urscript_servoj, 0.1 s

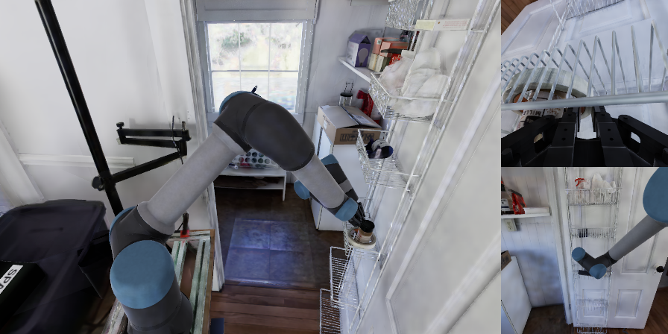R joints -151 -38 88 -155 -131 238, 655 326 -28, 48 -48 -73, 60 79 -12, 13. Camera 209 -319 650, 3 85 -53, 100 -3 0
servoj([-2.6435, -0.6680, 1.5377, -2.7005, -2.2781, 4.1488])
rq_move(216)

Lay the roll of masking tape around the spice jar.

servoj([-2.6488, -0.6597, 1.5309, -2.6871, -2.2595, 4.1578])
rq_move(171)
